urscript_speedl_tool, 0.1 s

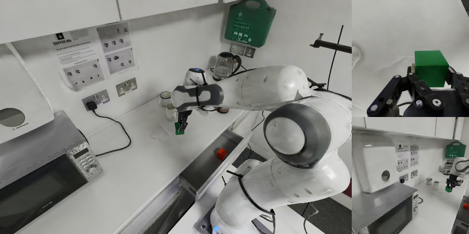R 17 643 626, -20 98 -3, 10 -1 -99, 51. Camera 770, 0 67 74, 100 1 0

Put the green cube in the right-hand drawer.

speedl(in_tool([0.543, -0.321, -0.028, 0.29, -0.10, 1.48]), a=5)
rq_move(222)
